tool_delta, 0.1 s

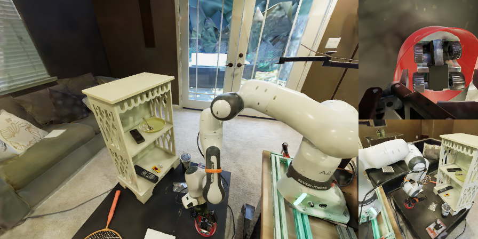R 106 921 386, 20 92 -33, 87 -32 -37, 83. Camera 967, -2 52 86, 100 4 0

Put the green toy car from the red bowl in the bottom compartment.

R501499500501500500460
